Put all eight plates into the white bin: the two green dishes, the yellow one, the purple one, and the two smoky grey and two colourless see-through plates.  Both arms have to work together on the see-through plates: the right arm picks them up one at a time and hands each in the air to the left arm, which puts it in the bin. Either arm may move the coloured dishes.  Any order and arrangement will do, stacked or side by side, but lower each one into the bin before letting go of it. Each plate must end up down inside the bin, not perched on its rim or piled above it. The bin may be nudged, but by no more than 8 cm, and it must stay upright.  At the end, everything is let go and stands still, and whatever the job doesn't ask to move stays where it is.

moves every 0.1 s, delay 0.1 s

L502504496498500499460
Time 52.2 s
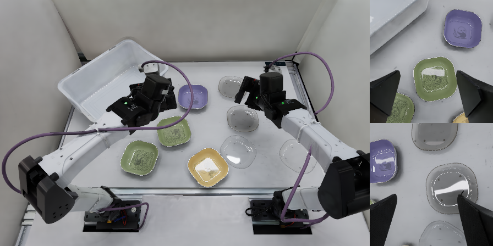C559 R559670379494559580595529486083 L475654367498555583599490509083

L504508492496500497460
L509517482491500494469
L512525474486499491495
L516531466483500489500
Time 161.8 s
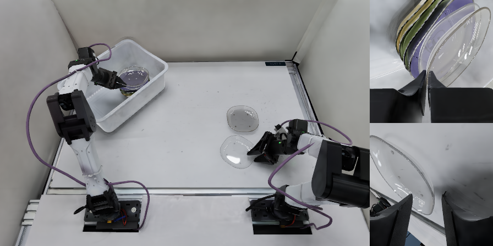C559 R566710335446579530568562460038 L426690416528583548537444574004

L500496500
L500496501
L500496501
L500496501
L500497501
L500497501
L500497501
L500497500
hold
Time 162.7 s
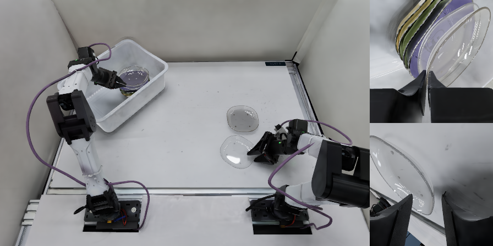C559 R566710335446579530568562460038 L426689416528583548537444574004

hold
R500499500500500500462 L500498500500500500514
R499499500500500500462 L500498500500500500513
R500499500500500500476 L500493499500500500512
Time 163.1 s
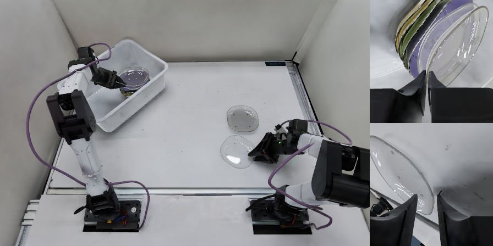C559 R566710335446579530568562460014 L426689416528583548537444574010

L499490497
L497483492
L495476489
R497489502 L499469482501502500500
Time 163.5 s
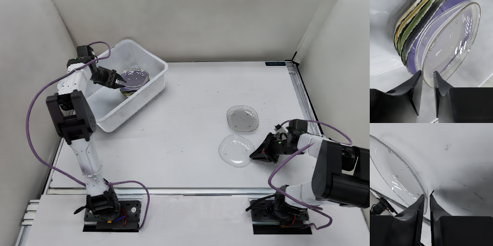C559 R566710334446579530568562460003 L426687416528583548537444575017

R494479504 L503465477502505500500
R486469511501502500498 L513470473502507499500
R481462519502503500498 L521480470500509498500
R481465520502505501498 L522496472497508498500
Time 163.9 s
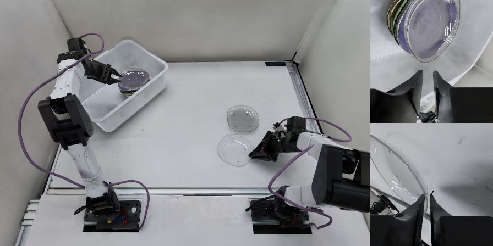C559 R563705335446579529569561461003 L426673411529580553539440570017

R478470522500506501498 L527504471495509498500
R476474523499507501498 L534507470495510498500
R471473527499507501498 L542504466495511498500
R469472532500508502498 L544498465497512498500
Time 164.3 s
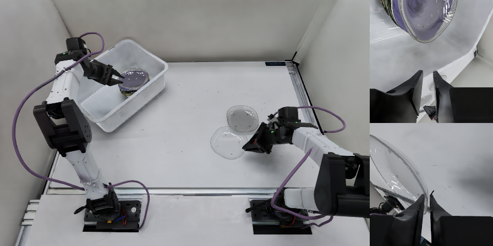C559 R555698340447580529569560461003 L432668404533579551543439567017

R469473534500509502498 L543495466499511498500
R469476535500510502498 L541497467499511498500
R468477536501510501498 L540500468498511498500
R467476538503510501498 L540501470498511498500
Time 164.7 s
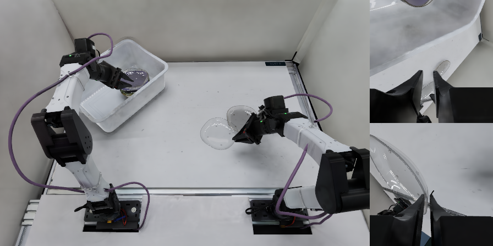C559 R545691347448580529568560457003 L445662394539577550548437560017

R466475539504509502498 L540503470498511498500
R466474540504509502498 L541504468497510498500
R466474540504510502498 L540503469497510498500
R466474540505510502498 L540502470498510498500
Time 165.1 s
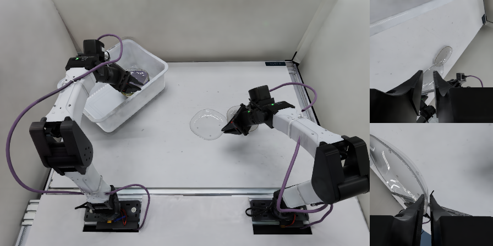C559 R534686354450581530566559454003 L456657386545576547554435553017

R465474539504509502498 L533504475497508498500
R466475538504509503498 L527508479496506499500
R465475537504509503498 L516512488495503499500
R466476535503509502498 L509517492494501499500
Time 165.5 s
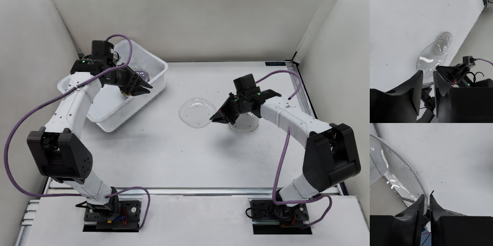C559 R523680364451580534564560452003 L466653379550573546557432546017

R465475534503509502498 L504520495493500500500
R465475535503509502498 L504520496493500500500
R467477533503509502498 L504518497494500500500
R470479530503509502498 L504518497494500500500
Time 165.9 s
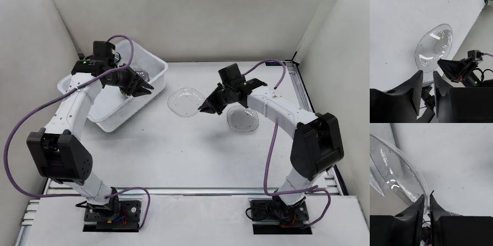C559 R511674372452579537561561450003 L466653378550574545558432546017

R477483525503508502498 L504517498495500500500
R481484522503507502498 L503513499496500500500
R485485520503506502498 L501508502
R485485520503506502498 L500505503
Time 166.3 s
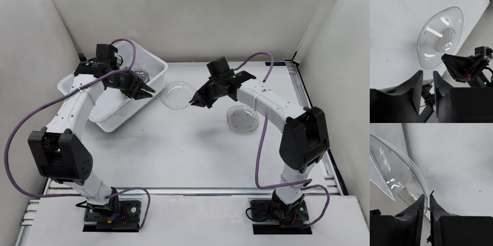C559 R504671377453579539558561447003 L467656377551575542557434548017

R486486518504505502498 L500505504
R488487516504504502498 L500504503
R491488514504504502498 L500502502
R492488515504504502498
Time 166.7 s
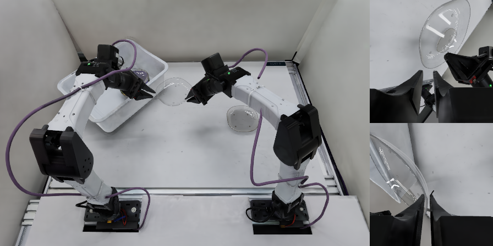C559 R500669380454579541557561446003 L467657377550576541557435550017

R491488515504504502498 L500498501
R490487515504504502498 L500498501
R491488514504503502498
R493489512504503502498
